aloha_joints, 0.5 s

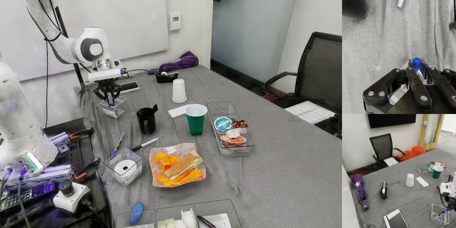R joints 18 2 12 -155 -16 151 -35, 329 175 105, -3 -17 -99, -98 21 0, 16. Camera 242 -737 606, 33 76 -56, 90 -44 -6
[0.309, 0.043, 0.211, -2.711, -0.278, 2.631, -0.613, 0.19]

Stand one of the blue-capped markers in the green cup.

[0.308, 0.019, 0.215, -2.698, -0.247, 2.589, -0.632, 0.00]
